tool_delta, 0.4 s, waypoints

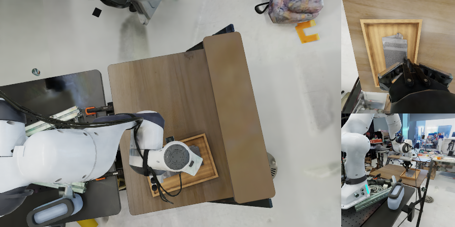R 15 1072 -23, -1 100 0, -30 -1 95, 9. Camera 1121, 0 99 13, 100 0 0

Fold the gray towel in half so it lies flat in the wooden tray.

R492499506500499500491
